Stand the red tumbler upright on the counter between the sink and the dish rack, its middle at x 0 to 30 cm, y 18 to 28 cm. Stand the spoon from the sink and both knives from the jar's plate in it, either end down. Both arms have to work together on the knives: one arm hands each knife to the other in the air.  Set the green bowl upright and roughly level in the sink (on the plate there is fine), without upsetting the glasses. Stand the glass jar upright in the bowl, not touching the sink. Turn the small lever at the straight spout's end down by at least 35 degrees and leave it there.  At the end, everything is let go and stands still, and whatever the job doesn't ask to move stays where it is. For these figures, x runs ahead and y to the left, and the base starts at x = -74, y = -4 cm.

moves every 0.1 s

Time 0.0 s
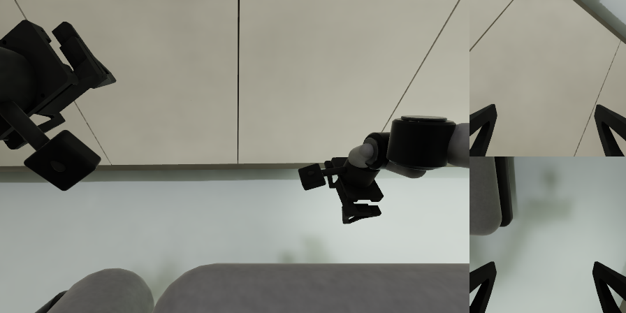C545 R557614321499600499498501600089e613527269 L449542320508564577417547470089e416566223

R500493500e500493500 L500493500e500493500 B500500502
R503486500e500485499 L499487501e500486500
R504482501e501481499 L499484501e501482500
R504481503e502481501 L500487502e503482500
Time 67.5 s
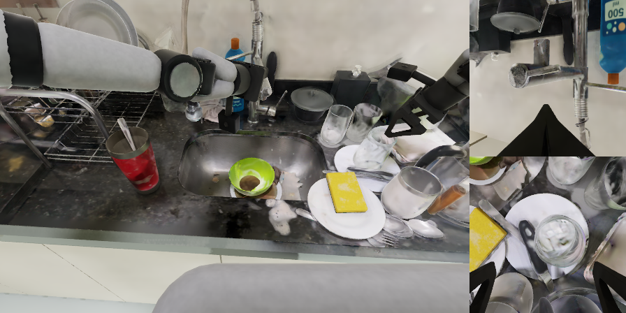C545 R596589363477593528573498568089e616521268 L511566379544542579413499549000e432507285

R507502503500502501500
R504501503
R504501503
R503500503500501502500
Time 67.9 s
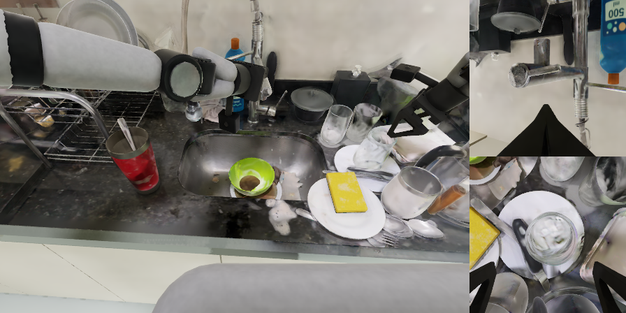C545 R599590364477593528574498567089e616522268 L511566379544542579413499549000e432507285

R503501502
R504501502
R502501501
hold
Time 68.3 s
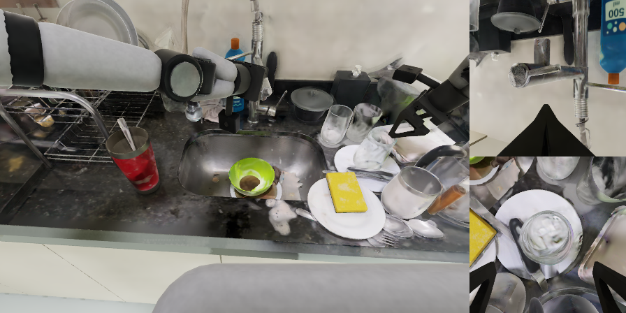C545 R600591364476593528575499566089e616523268 L511566379544542579413499549000e432507285

R499498501
R499497501
R499498500
hold
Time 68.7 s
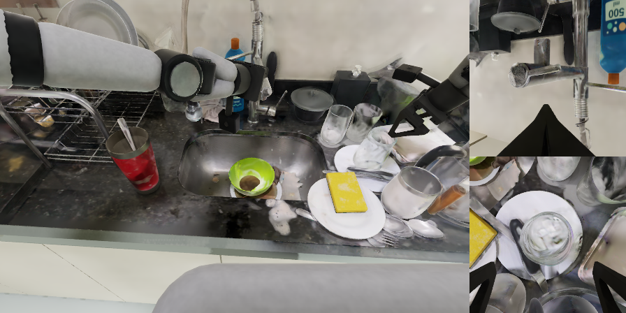C545 R600591365475593528575500566089e616523269 L511566379544542579413499549000e432507286

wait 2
R497512505 L500506502
R495527509 L500512503
R492534509 L500514502
R491531508 L502514502
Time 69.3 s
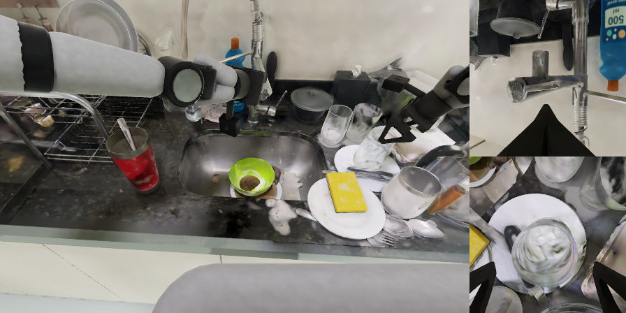C545 R598600368475593528575501566089e615529272 L511569380544542579413500549000e432510287

R492528509 L502516503
R494520507 L504520502
R496514502 L505521500
R499505501 L506520498
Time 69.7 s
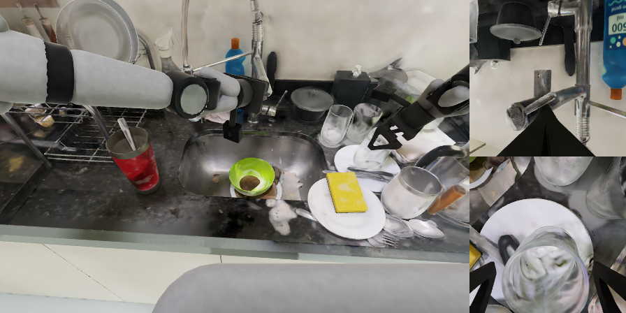C545 R596607370474592528575501566089e614534275 L513575381545542579413501549000e434513291

R501502501 L507520497
R500501501500500499460 L504513497
R500500500500500499460 L501507497
R500500500500500499460 L499502499
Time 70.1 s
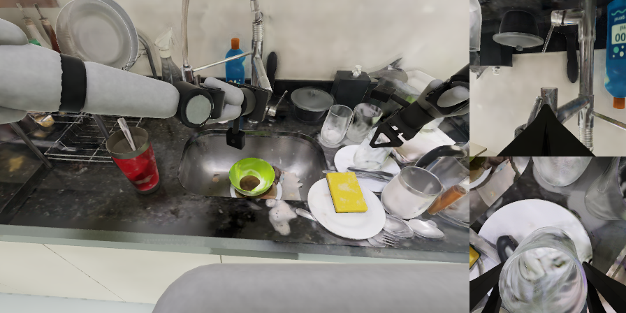C545 R596607370474593528575501566067e614534276 L515580381545542579413501549000e434516292

R500500499500501499460
R500501499500500500460
R500500500500500500460
R500485499 L493496493
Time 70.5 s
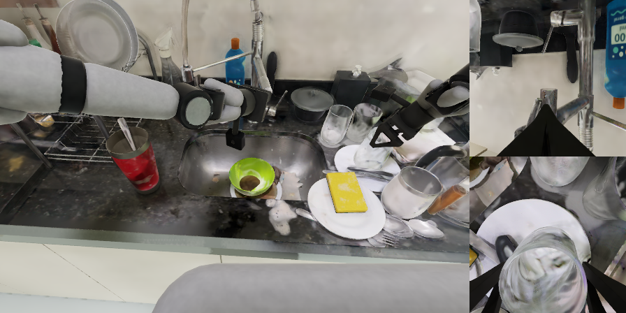C545 R596607370475593528575500566067e614533276 L515580380545542579413501549000e434516292

R500473499 L489493489
R500469500 L487492487
R500473504 L491488495
R502476503 L494487497
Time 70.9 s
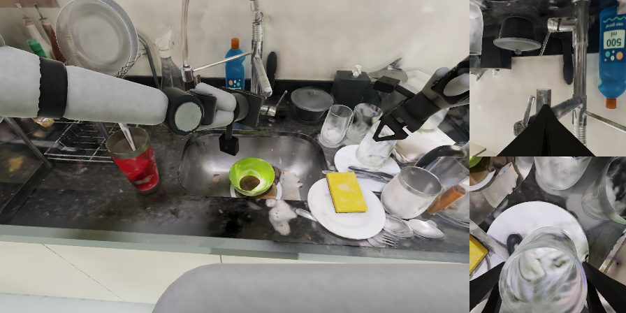C545 R596601370475593527575501567067e614530275 L511580376544543579412501548000e431514289

R500479501 L495489495
R500477502 L494490494
R500478503 L494490496
R500482502 L496490497
